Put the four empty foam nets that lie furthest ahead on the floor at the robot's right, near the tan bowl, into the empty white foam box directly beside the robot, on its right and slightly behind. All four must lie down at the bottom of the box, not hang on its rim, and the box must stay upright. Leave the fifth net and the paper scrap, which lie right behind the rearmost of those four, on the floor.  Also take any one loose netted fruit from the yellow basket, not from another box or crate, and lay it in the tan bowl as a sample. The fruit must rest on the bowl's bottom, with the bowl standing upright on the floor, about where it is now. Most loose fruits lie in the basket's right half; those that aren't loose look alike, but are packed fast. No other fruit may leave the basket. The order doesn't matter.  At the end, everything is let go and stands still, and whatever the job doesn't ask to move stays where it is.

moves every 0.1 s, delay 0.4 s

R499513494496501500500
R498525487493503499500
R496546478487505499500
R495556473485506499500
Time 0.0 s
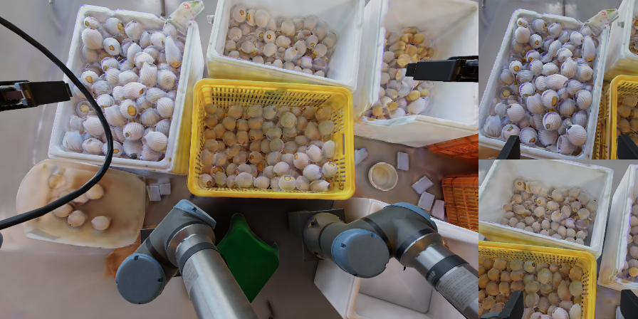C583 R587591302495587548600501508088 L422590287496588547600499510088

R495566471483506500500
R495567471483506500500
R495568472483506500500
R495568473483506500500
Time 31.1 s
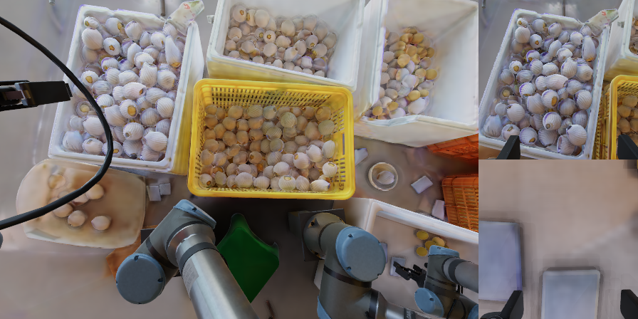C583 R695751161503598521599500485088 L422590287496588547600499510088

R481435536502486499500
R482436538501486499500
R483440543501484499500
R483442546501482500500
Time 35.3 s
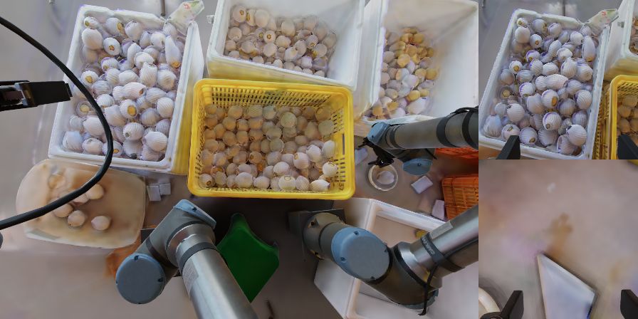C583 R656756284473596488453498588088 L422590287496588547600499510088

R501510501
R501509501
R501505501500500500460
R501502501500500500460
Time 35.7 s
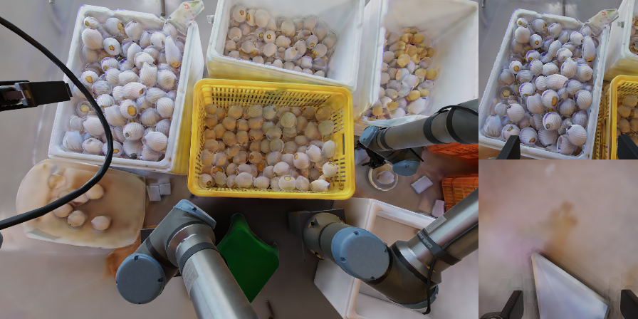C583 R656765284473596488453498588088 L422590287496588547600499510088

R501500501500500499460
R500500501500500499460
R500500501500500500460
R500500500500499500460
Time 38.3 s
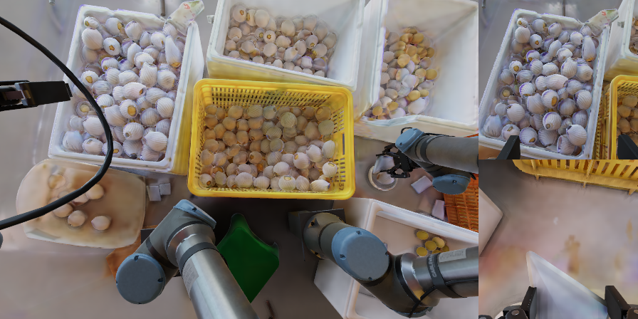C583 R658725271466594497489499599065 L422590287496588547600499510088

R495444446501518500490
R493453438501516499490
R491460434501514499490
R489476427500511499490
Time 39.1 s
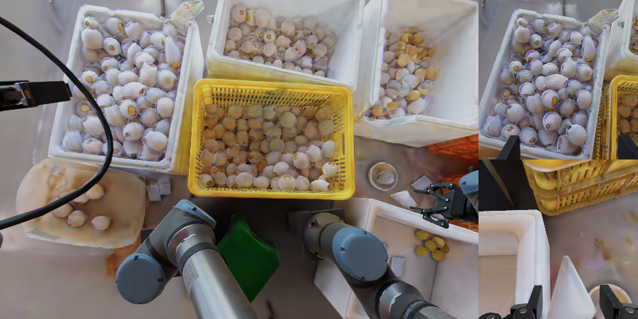C583 R655684234467593513534499594052 L422590287496588547600499510088

R500500500500500500492
R502495510
R496508479
hold
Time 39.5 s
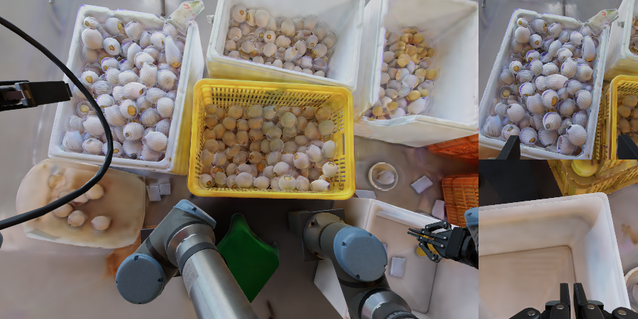C583 R651687209470594516542498591004 L422590287496588547600499510088

hold
hold
R505497512500494501500
R510494524500488502500
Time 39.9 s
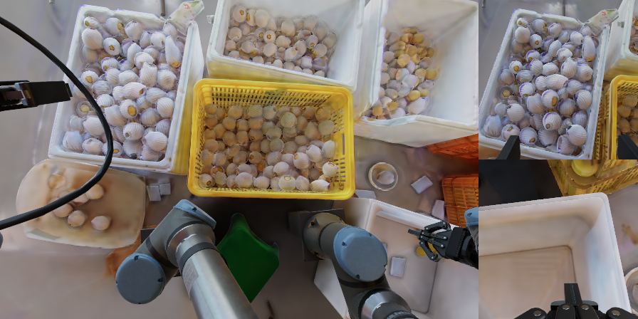C583 R651686210470594516541498591000 L422590287496588547600499510088

R518493544501476503500
R523495555501469504500
R524507560500462506500
R522517556499460506500
R515540541498461506500
R511554530498462505500
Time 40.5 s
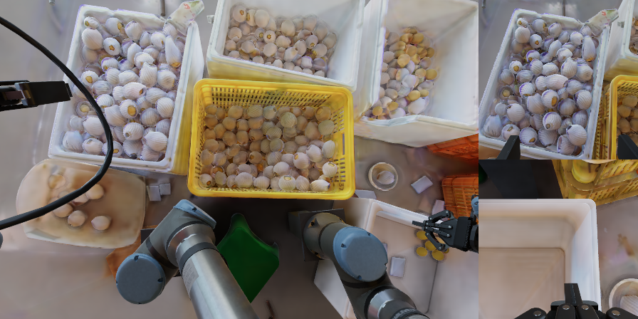C583 R655684220465593510524498597000 L422590287496588547600499510088

R506568515497464505500
R505569511497465505500
R504569509496464505500
R505566511496462505500
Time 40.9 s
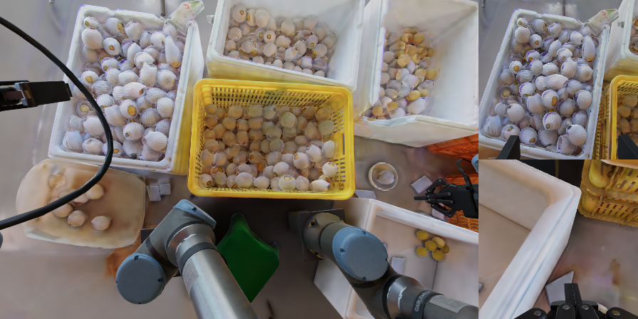C583 R662693239458590490475499597000 L422590287496588547600499510088

R504565509495461504500
R504566507495462504500
R500555500496474502500
R498544496498485501500
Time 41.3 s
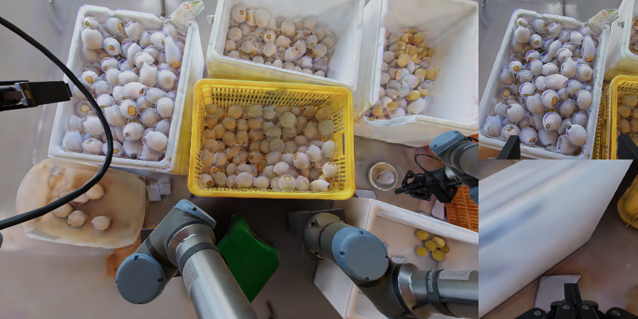C583 R664718243462587468435500576000 L422590287496588547600499510088

R498523494499496500500
R499511497
hold
hold
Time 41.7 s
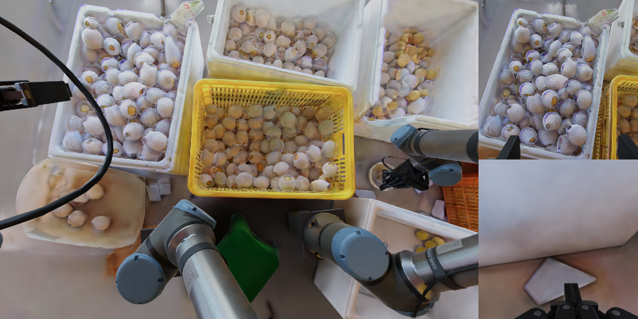C583 R665739245476583450410500544000 L422590287496588547600499510088

hold
R498505497499506498500
R496510494498513497500
R494515492497521495500
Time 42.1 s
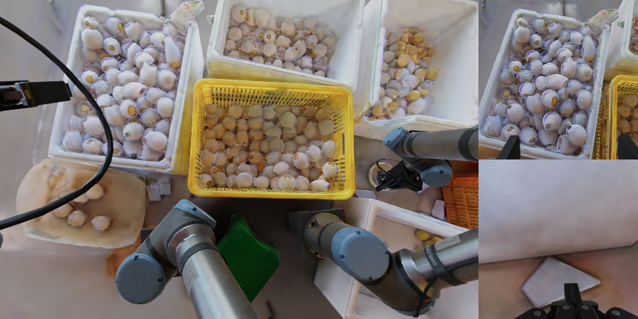C583 R665743244477583449409500542000 L422590287496588547600499510088

R494517492497522495500
R494519492496523494500
R495520492495523495500
R495523492495523496500
R495527492495522496500
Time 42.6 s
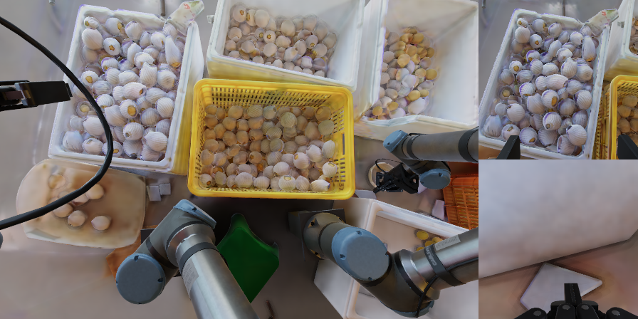C583 R663747242472582451417505556000 L422590287496588547600499510088

R495524493496515498500
R496520495498509499500
R498513498499503500500
R499511498
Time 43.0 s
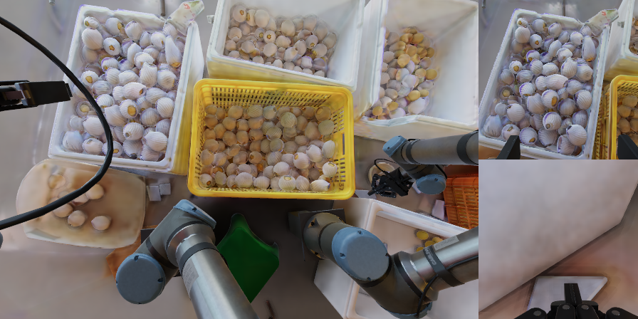C583 R661755238463582455437514577000 L422590287496588547600499510088

R500505499
R500502500
hold
hold
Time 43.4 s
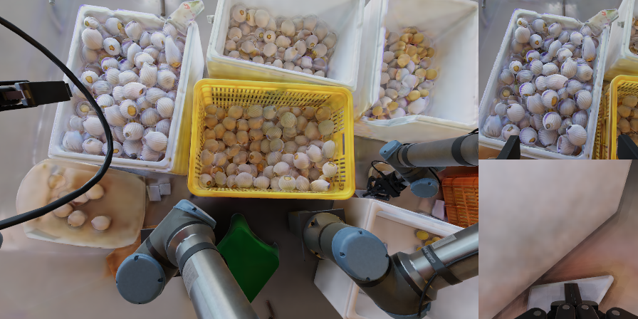C583 R660762237460581457447517583000 L422590287496588547600499510088

R500500500501501500500
hold
hold
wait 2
R500500500
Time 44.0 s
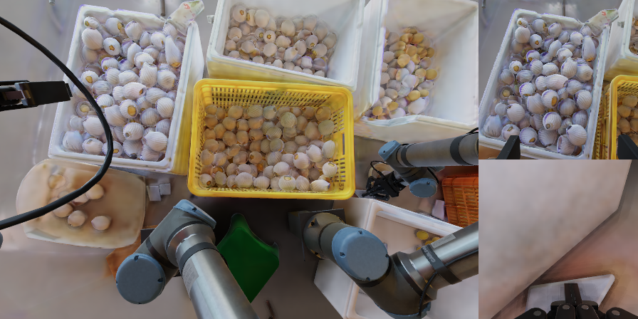C583 R660762236460581458447517583000 L422590287496588547600499510088

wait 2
R496500504
R492501507501501499500
R488501510502502499500
R489501510502502500500
R489500511502502500500
R490501511
R490502512502502500500
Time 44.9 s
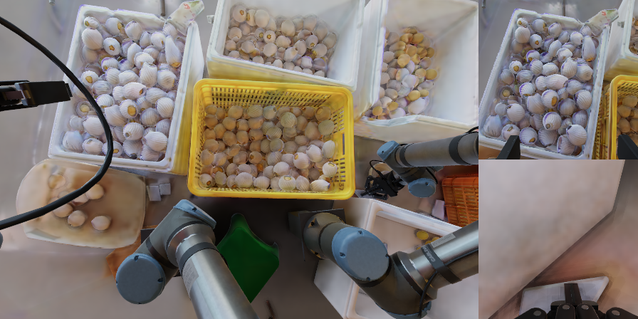C583 R658763238459582459448516584000 L422590287496588547600499510088

R491503513
R491503512502502500500
R490503511502501500500
R491503512502502500500
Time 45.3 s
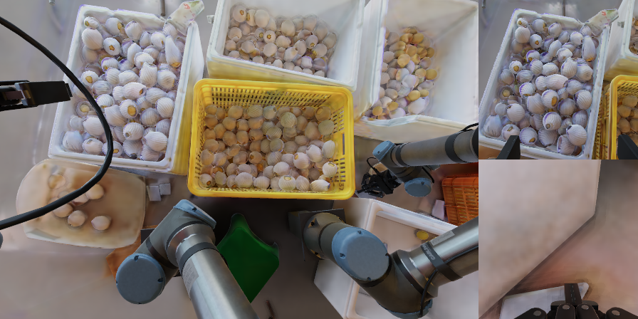C583 R654763242459583462450514585000 L422590287496588547600499510088

R492503513
R493503513502502500500
R494503514
R495503514502502500500
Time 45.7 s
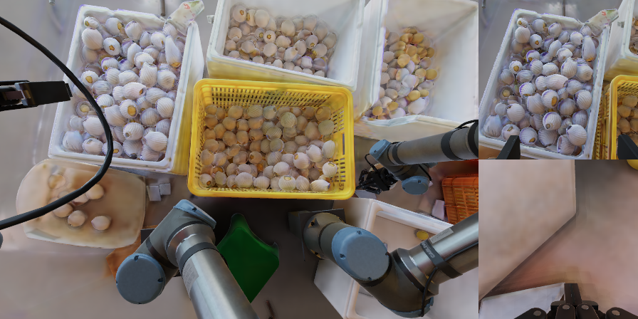C583 R651763246458584465451512586000 L422590287496588547600499510088

R495503514501501500500
R496503514502502500500
R496503515
R497504515502502500500
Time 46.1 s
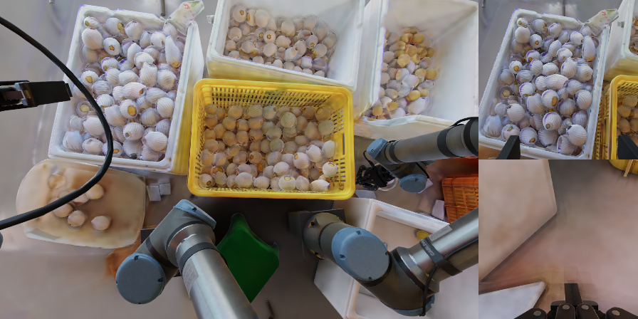C583 R649764251458585468453510588000 L422590287496588547600499510088

R498504515
R499504514502502500500
R499503515502502500500
R499503514
